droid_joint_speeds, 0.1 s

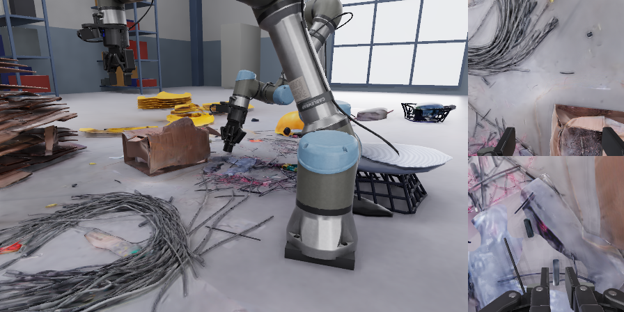R joints -49 -96 -138 -17 98 -20, 406 -153 64, 17 32 -93, 88 -47 0, 19. L joints -96 -114 -61 -97 89 -72, 643 177 330, -1 0 -100, 91 -41 -1, 87. Camera -20 1028 377, 31 -91 -26, -95 -32 0

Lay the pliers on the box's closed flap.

[0.00, 0.14, 0.13, -0.34, -0.01, -0.24, 0.31, 0.00, 0.00, 0.00, 0.00, 0.00, 0.00, 0.00]
